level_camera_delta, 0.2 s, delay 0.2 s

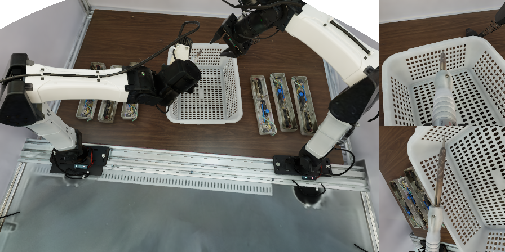R 95 522 496, -56 80 22, 67 59 -45, 44. L -1 556 441, 31 47 83, 94 -3 -33, 19. Camera 776, 1 92 40, 100 -1 0

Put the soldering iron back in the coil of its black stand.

R500500500500500500501 L530494508507491490481
